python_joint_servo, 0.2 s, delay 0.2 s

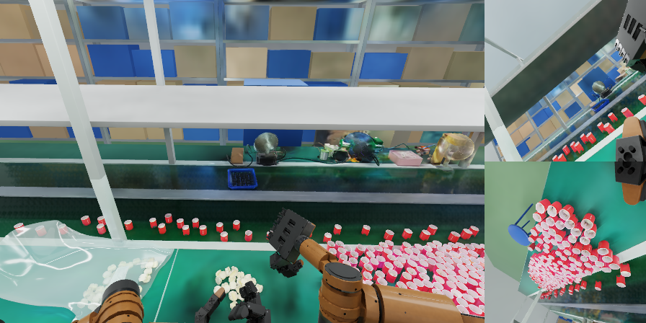R joints 135 -93 31 68 -30 -63 -151, 648 -191 113, 4 -61 -79, -99 9 -12, 47, tips -96 -74 149, -101 -121 151, -78 -140 150, -37 -90 43, -19 -109 35. L joints -100 -87 -59 101 -30 -45 -45, 504 24 131, 99 9 8, 9 -99 6, 47, tips -95 75 148, -102 123 151, -77 140 150, -37 91 43, -18 109 35. Torso joints 529. Base. Camera 90 3 751, 89 0 -45, 0 -100 1
right.servo_j([2.356, -1.630, 0.545, 1.193, -0.519, -1.095, -2.641])
right.gripper.move(0.047)
right.move_thumb(-0.096, -0.074, 0.149)
right.move_index(-0.101, -0.121, 0.151)
right.move_middle(-0.078, -0.140, 0.150)
right.move_ring(-0.037, -0.090, 0.043)
right.move_little(-0.019, -0.109, 0.035)
left.servo_j([-1.741, -1.524, -1.024, 1.768, -0.530, -0.783, -0.779])
left.gripper.move(0.047)
left.move_thumb(-0.095, 0.075, 0.148)
left.move_index(-0.102, 0.123, 0.151)
left.move_middle(-0.077, 0.140, 0.150)
left.move_ring(-0.037, 0.091, 0.043)
left.move_little(-0.018, 0.109, 0.035)
torso.move(0.529)
base.move(0.000, 0.000, 0.000)

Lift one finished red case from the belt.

right.gripper.move(0.046)
right.move_middle(-0.078, -0.141, 0.149)
left.gripper.move(0.046)
left.move_ring(-0.037, 0.091, 0.042)
base.move(0.020, 0.002, 0.000)
